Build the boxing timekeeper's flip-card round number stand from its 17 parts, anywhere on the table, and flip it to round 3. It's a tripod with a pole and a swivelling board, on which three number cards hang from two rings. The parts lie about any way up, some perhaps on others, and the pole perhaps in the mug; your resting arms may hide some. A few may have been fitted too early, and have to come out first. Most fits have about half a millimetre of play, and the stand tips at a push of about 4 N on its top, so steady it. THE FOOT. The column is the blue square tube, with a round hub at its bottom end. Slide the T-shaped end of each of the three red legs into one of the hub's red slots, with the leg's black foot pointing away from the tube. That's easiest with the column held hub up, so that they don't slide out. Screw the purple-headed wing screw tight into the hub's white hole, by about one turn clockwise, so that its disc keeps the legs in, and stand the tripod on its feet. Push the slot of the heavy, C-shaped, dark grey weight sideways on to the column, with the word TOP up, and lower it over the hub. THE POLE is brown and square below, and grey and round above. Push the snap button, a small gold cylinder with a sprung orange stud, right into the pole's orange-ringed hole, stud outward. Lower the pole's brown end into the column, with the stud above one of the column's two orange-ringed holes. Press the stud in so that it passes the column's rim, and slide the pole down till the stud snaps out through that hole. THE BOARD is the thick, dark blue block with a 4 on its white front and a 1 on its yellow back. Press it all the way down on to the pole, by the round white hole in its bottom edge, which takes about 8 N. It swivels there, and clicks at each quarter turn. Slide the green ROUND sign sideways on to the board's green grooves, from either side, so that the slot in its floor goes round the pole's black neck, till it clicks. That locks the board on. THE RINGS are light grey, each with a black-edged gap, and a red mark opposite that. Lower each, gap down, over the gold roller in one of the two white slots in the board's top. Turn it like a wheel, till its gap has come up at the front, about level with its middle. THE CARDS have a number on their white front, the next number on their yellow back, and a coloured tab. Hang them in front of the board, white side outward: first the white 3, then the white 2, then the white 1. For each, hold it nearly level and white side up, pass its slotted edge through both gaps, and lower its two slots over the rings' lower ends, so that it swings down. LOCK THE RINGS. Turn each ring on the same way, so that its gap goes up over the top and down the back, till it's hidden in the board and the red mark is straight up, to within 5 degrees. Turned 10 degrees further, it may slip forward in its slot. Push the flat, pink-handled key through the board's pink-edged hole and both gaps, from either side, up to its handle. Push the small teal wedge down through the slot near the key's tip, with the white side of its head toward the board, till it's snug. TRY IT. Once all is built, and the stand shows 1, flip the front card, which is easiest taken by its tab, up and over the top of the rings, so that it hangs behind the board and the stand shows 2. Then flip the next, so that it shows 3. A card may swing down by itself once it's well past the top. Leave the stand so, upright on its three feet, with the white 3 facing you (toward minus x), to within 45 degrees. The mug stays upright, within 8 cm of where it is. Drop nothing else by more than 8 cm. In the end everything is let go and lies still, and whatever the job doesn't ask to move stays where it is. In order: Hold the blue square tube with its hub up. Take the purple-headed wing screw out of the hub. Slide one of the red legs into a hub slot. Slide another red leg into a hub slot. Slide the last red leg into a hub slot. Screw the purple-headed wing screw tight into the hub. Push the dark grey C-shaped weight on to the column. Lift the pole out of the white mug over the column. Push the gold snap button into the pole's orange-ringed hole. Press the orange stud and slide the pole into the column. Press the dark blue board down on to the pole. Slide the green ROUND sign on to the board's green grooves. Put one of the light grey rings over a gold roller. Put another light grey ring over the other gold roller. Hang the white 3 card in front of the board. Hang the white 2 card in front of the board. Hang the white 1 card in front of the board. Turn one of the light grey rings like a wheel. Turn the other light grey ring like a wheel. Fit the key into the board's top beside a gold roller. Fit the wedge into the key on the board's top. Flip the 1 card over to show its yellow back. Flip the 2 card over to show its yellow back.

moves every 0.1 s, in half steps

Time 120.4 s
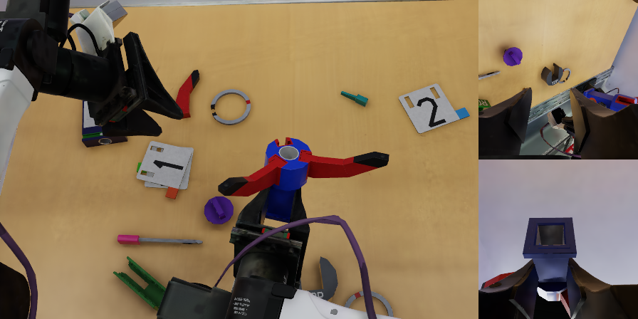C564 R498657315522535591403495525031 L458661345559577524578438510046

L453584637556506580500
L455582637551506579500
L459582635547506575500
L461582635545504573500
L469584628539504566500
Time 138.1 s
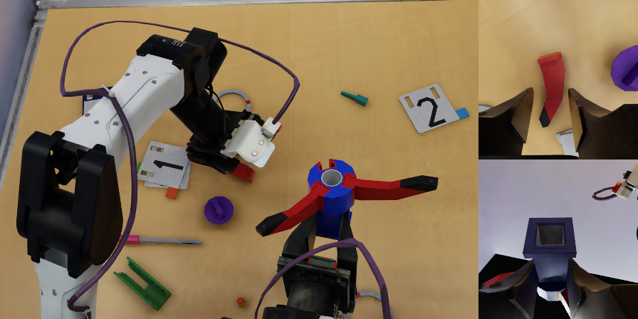C564 R512656308528519594404510527031 L477707347546585476449503414043

L505538490492498503500
L506534494494498502500
L506534494494498502500
L506532494494498502500
L506530494494498502500
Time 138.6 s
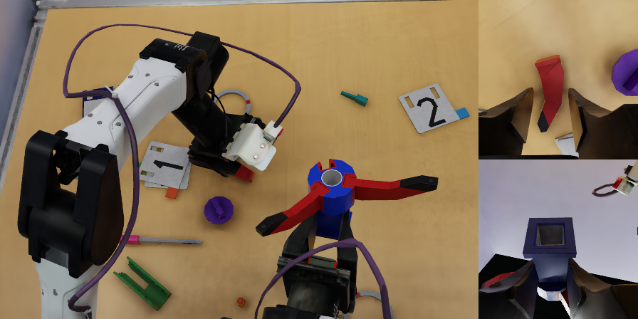C564 R512656308528519594404510527031 L477708347546585475449502414043

L502524496494498502500
L500516496
L498506498
L500498500
hold
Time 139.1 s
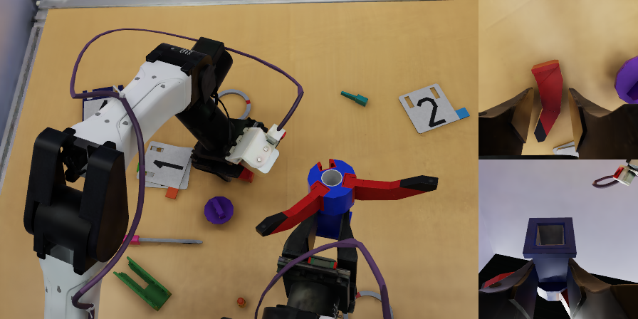C564 R512656308528519594404510527031 L478711346545585474450500414043

L500498500500500500468
L500498500500500500468
L500498500500500500476
L500498500500500500488
L500498500500500500488
L500498500500500498488
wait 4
L498478494498500500490
L495456486494500500490
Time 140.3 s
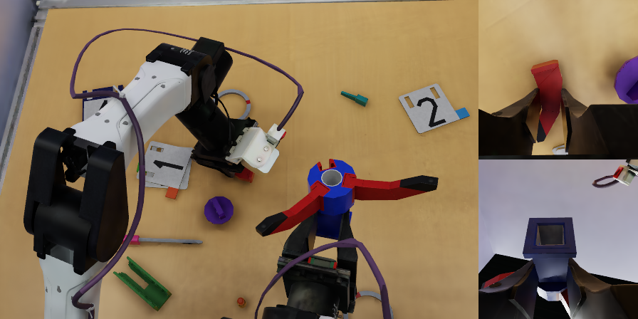C564 R512656308528519594404510527031 L478711346545585473450499413024

L503426490498502496490
L510394495505502490490
L531356508524502470490
L545324507537504455490
L556292500550508438490
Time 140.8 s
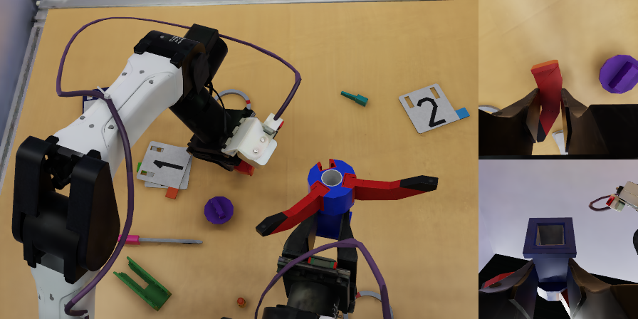C564 R512656308528519594404510527031 L479698345551583477450506413024

L564282494559512428490
L567290487563518422490
L571300485567522419490
L575304485571530417490
L577300481576534415490
